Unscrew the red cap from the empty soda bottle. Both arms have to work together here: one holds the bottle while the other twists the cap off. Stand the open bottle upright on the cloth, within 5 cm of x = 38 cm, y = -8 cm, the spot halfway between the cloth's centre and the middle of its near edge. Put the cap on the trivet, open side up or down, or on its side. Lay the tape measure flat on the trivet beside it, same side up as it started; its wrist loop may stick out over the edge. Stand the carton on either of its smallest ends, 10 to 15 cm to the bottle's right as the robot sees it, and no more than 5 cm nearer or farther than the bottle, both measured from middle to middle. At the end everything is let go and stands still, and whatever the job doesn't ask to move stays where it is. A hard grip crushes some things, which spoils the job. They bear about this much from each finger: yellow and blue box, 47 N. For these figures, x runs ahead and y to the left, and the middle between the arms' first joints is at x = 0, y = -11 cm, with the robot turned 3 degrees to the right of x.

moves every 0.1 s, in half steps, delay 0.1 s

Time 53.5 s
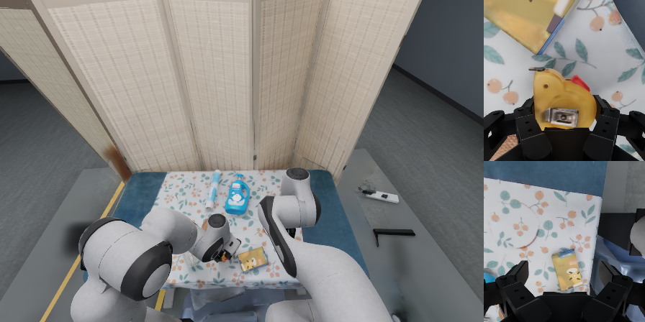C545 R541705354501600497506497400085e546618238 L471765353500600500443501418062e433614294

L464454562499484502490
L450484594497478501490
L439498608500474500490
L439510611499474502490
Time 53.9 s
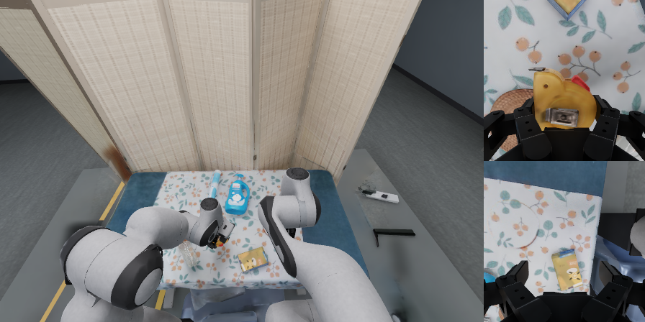C545 R541705354501600497506497400085e546618238 L463756367500600500455501411062e429613291

L445514605499474502490
L467542569499484502490
L482568538500492500490
L498574506
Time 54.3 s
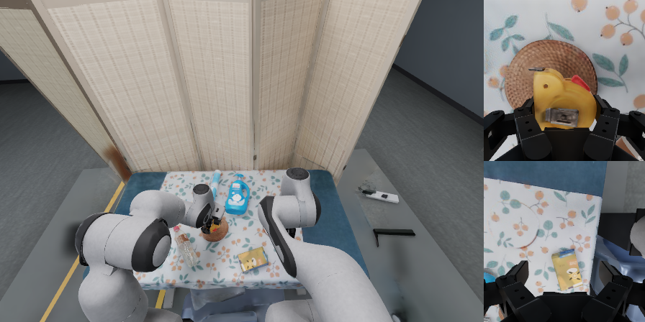C545 R541705354501600497506497400085e546618238 L452764385500600499470499405062e428619306

L501556506
L498524506
L499514504
L501506503
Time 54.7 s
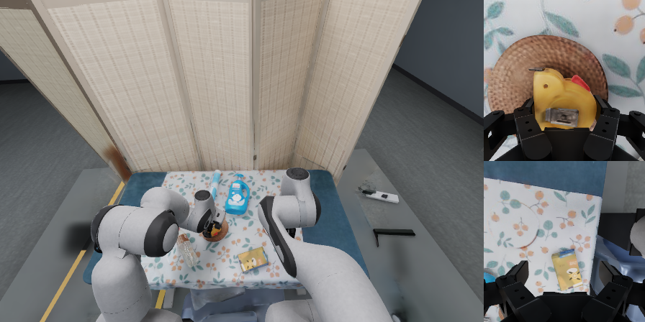C545 R541705354501600497506497400085e546618238 L453772385500600500470500405062e429623313

L501502503
hold
hold
hold
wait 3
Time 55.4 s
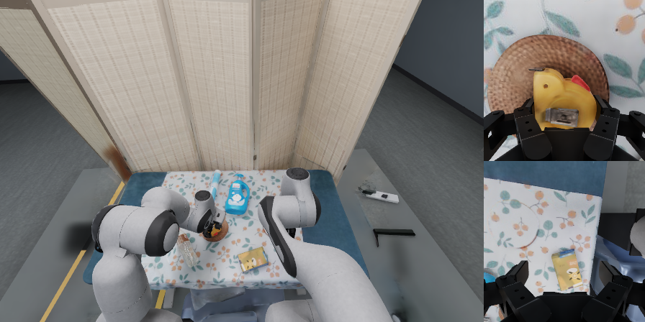C545 R541705354501600497506497400085e546618238 L453772385500600500470500405062e429623314

L499502502500500500524
L499500502500500500524
L500500500500500500524
L500500500500502500517
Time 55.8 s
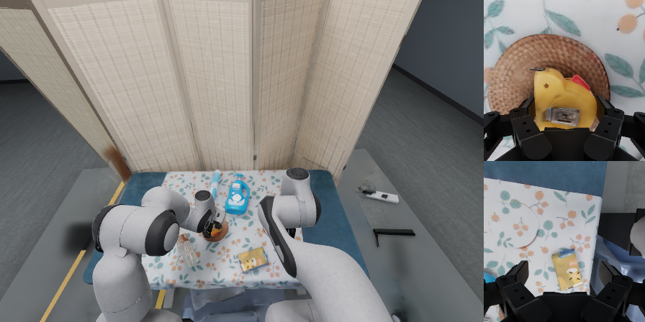C545 R541705354501600497506497400085e546618238 L453772386500600500470500405073e429623314

L499500497500500500508
hold
hold
hold
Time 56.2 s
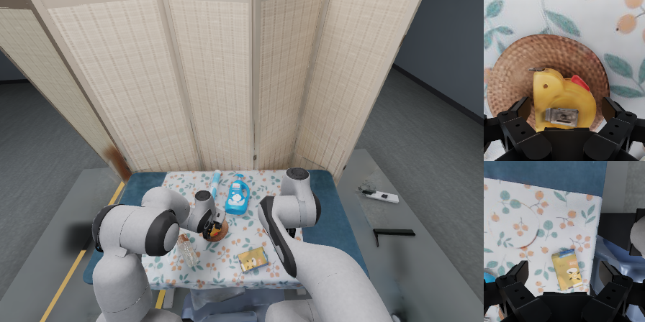C545 R541705354501600497506497400085e546618239 L453772385500600500470500405085e429623314

hold
R518500512500504500500 L500484500
R536500526500508500500 L500468500
R573500553500516500500 L501430498
R595502570500522500500 L499404497
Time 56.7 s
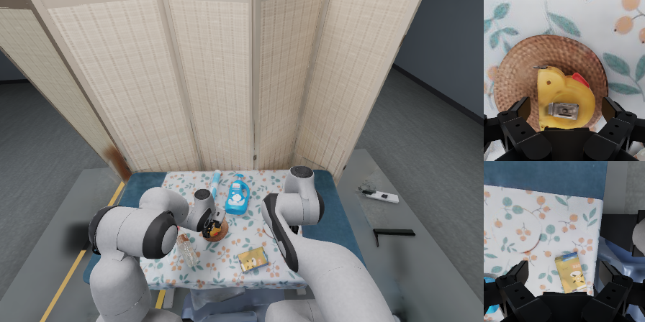C545 R547705358501600497502497400085e546617242 L453768386500600501470501405085e429621310

R610502580503526499500 L522404485499496504500
R607500577503524499500 L542424472497490508500
R603498577503524499500 L588474453499480516500
R605500576500524500500 L611504444499474521500
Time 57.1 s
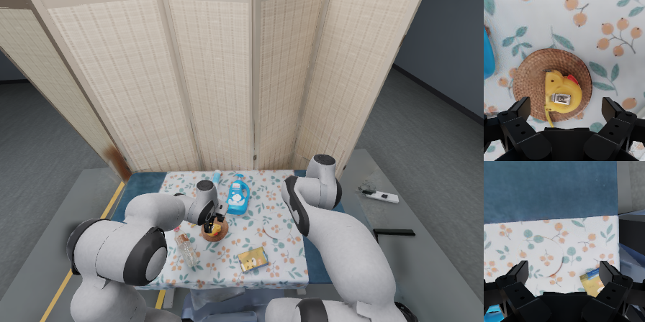C545 R568705373500600499483499401085e546611259 L459751382496600500476499403085e429615297

R600502573500524500500 L623520440501472524500
R591502569500522500500 L621518443499472523500
R559498548500514500500 L614512450501472524500
R537498531500508500500 L617514445499472523500
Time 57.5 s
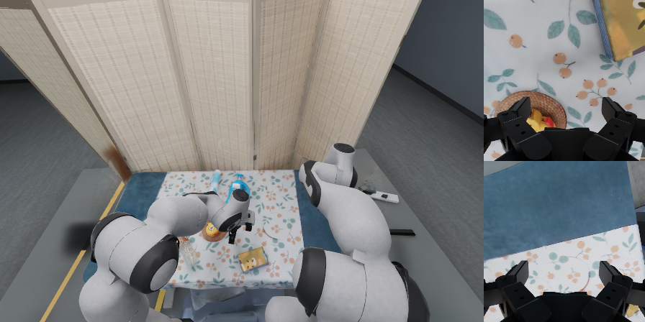C545 R590705388501600500466500406085e550610277 L486753367479598497499497400085e439618300

R511498509 L620516445501472524500
R503498502 L620516445501472524500
L611512451500472522500
L604510454500474519500
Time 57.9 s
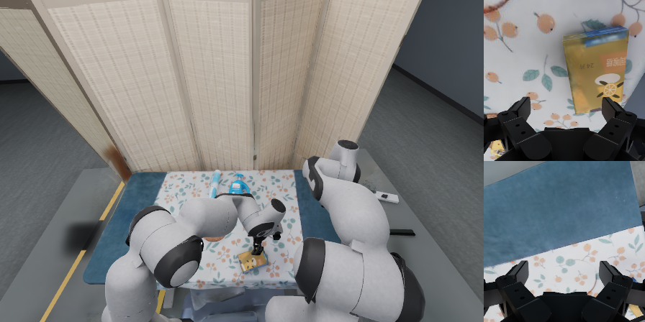C545 R592705389501600500465500406085e551610281 L508756356466594492517498401085e450625305

L570508469498482513500
L545504482499490509500
L516502494499494504500
hold
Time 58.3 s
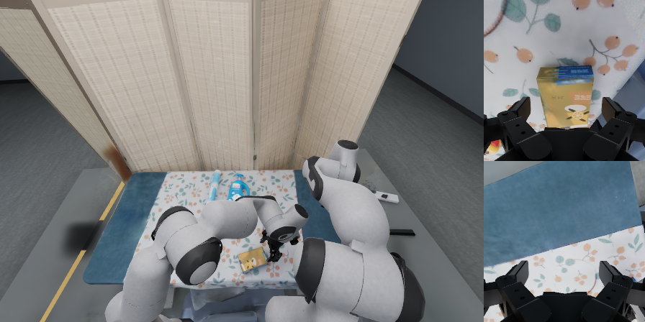C545 R591705389500600500465500406085e551610281 L521758350460591488528500404085e460632309

hold
hold
hold
L496512499
L489520498500498500500
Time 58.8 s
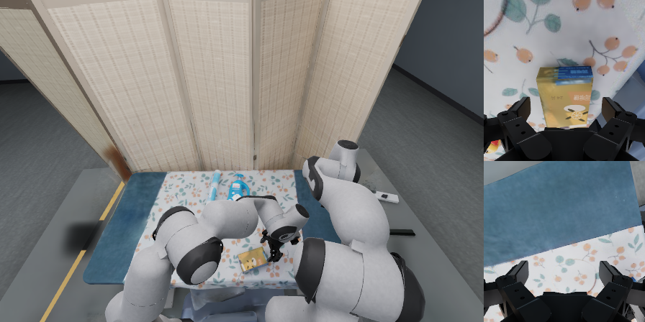C545 R591705389500600500465500406085e551610281 L521758350459590488529500404085e461632310

L481538497500496500500
L476548496501494498500
L477548495
L482540495
